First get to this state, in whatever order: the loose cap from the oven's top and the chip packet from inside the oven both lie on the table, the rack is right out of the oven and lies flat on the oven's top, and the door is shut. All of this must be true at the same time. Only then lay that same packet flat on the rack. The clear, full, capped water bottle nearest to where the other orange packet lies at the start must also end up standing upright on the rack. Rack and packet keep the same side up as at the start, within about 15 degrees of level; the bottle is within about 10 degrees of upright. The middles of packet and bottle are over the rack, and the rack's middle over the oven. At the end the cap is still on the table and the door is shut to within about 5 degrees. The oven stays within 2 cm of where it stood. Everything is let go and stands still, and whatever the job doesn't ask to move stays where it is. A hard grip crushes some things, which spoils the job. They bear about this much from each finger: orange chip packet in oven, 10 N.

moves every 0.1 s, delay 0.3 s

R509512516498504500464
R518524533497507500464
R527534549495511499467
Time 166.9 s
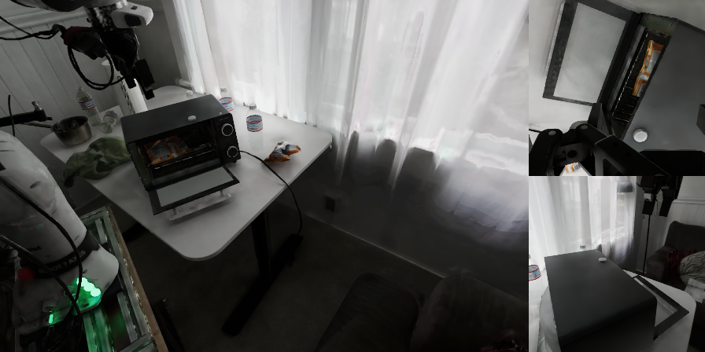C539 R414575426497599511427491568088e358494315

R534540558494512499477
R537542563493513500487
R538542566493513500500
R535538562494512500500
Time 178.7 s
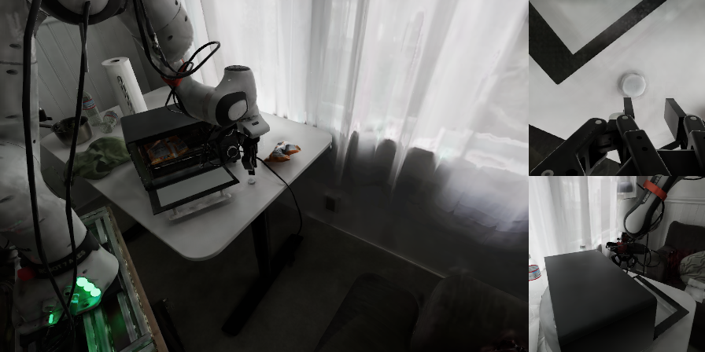C539 R480647434498600503520498598035e424503367

R460451498509522522500
R459456501510522522500
R458465504512521522500
R457473507514521522500
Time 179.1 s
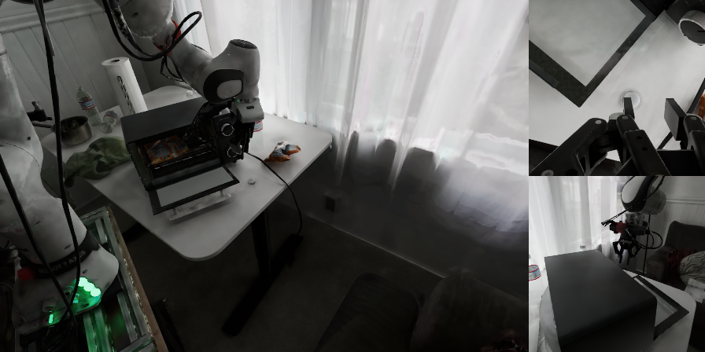C539 R472631435482598512544497590035e416496360

R456485510516522521500
R455494513518522520500
R454504515519522518500
R456510517520522517500
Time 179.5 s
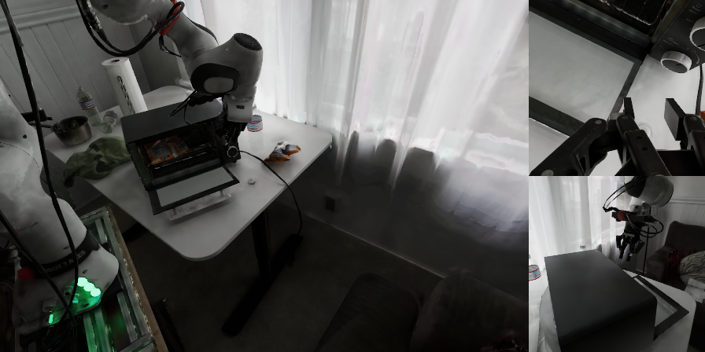C539 R462624437468590530566498575035e411493356

R463512516519521513500
R470513516517519511500
R479510514514515508500
R486507513511511506500
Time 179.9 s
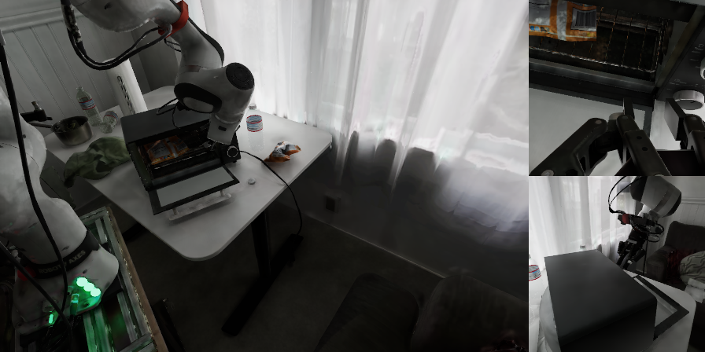C539 R448628441462575554582500557035e410492356

R494502512508507503500
R499497511506504501500
R502494510505502499500
R503493510505501499500
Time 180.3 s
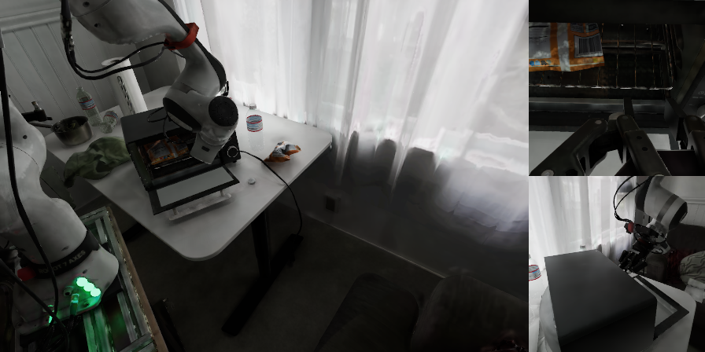C539 R442632443464567565589503546035e411493357

R503493509505501499500
R503493509505501499500
R502494508504501499500
R502495506
